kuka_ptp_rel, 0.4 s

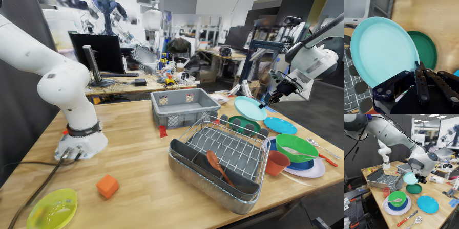R joints -2 48 -21 -90 62 123 115, 696 -125 143, 23 48 -85, 18 -88 -44, 3. Camera 177 574 527, 80 -25 -55, -28 -96 3

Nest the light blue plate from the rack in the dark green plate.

PTP_REL {A1 2.68, A2 4.10, A3 -3.09, A4 2.05, A5 -2.23, A6 -0.33, A7 15.69}
GRIP(0.3)
